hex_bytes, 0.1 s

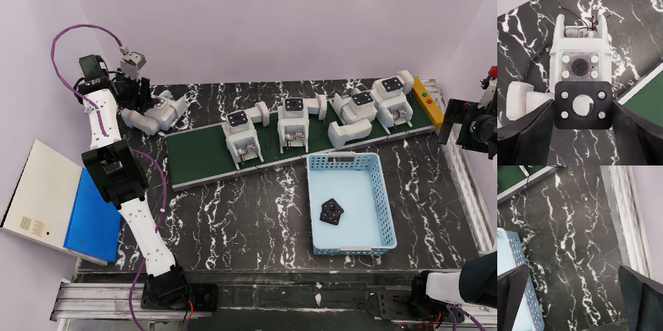R 471 705 491, 19 72 67, 96 0 -28, 89. L -365 804 745, 35 62 70, 89 1 -46, 53. Camera 968, -4 85 52, 100 5 0

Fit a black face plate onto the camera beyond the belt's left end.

80080080080080080006E8158058338008008007FC
